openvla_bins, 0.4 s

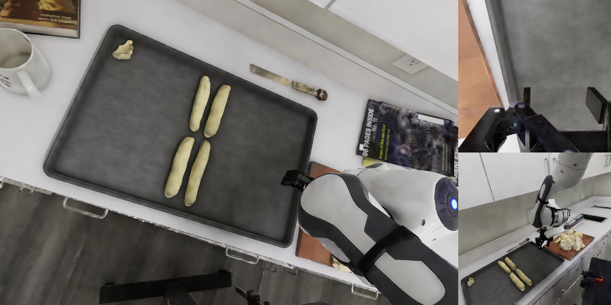R 158 83 703, -37 5 93, -83 -47 -31, 64. Camera 724, 32 -20 -93

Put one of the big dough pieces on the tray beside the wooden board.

158 152 131 125 131 111 185
